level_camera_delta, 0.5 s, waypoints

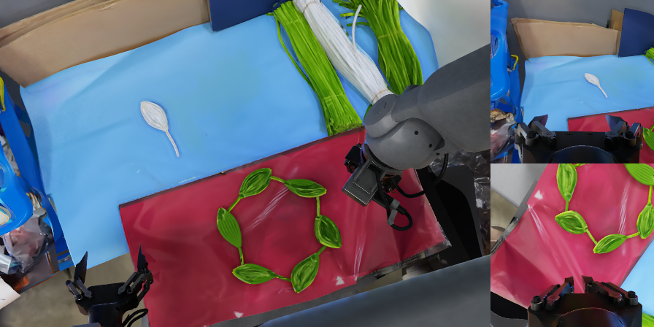R 205 1060 233, 0 100 0, -82 0 58, 13. L -219 1026 108, -8 59 80, 99 -4 13, 88. Camera 1188, 0 97 24, 100 0 0

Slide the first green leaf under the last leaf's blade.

R507500504500501500501
